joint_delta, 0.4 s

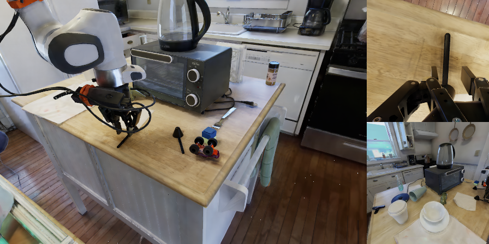R joints 4 4 -18 -158 4 162 -29, 374 -95 28, 0 0 -100, -22 97 0, 37. Camera 14 -551 417, 70 45 -55, 52 -85 -3

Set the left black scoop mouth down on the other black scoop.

R498523507503525519481499
